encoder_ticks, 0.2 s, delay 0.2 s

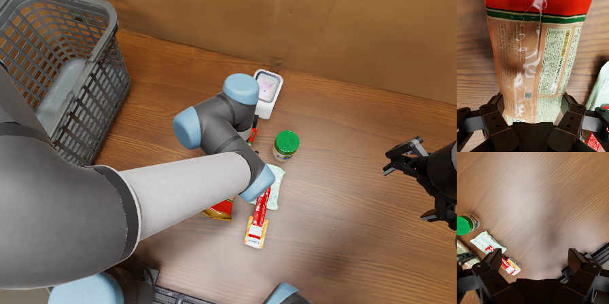R joints -204 -117 116 -89 -90 19, 325 -246 325, -3 1 -100, -67 -74 1, 85. L joints -216 -72 124 -126 -102 -34, 370 83 29, -35 0 -94, 0 -100 0, 69. Camera 141 24 820, 33 9 -94, 26 -97 0
-268,722,3373,1041,1022,2259,85,-410,1226,3464,616,890,1658,69

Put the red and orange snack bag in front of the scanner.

-268,722,3373,1041,1022,2259,85,-409,1226,3464,615,888,1653,85
